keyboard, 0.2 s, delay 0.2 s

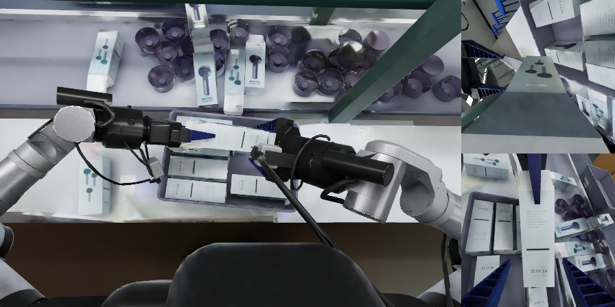R 76 611 182, -66 65 38, 16 -38 91, 76. L -43 630 212, 88 48 5, -46 78 42, 69. Camera 884, 3 97 25, 100 -3 0

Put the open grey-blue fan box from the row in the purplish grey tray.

L> a1 w1 x3
